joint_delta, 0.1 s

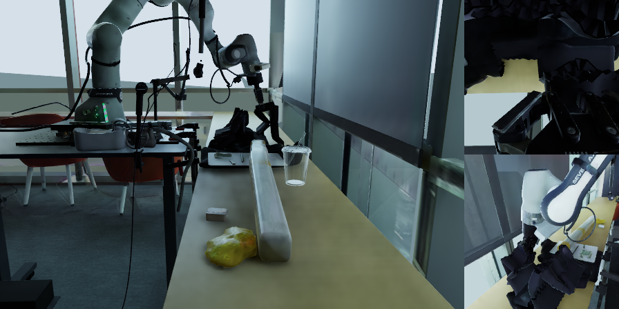R joints 31 37 -9 -107 -2 158 25, 652 252 193, 26 1 -97, -1 100 1, 30. Camera 512 -1566 365, 0 98 -22, 100 0 0

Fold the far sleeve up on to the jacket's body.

R499503501506500498497470
